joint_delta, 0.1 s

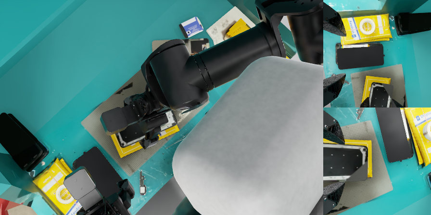R joints -45 -17 88 -94 -40 61 2, 283 72 30, 5 33 -94, 99 -17 0, 77. L joints 42 42 -6 -141 76 47 59, 179 219 121, 35 0 -94, 0 -100 0, 77. Camera 136 86 1154, 13 -9 -99, -56 -83 0

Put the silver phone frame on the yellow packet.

R496522531530522473521484 L500500500500500500500499
